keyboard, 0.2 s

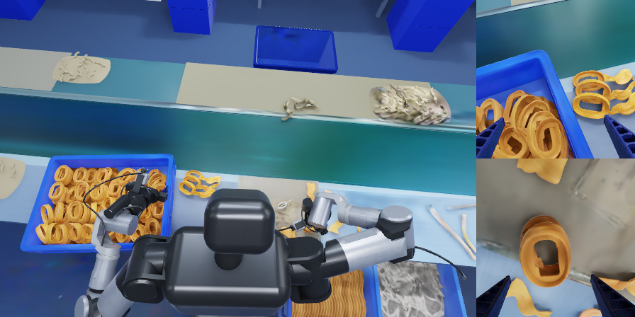R 371 1208 315, 13 99 7, -38 -1 92, 86. L -332 1057 435, 21 58 78, 95 5 -30, 103. Camera 1275, 2 88 47, 100 -2 0

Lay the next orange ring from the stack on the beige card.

R> f24 s3 q1
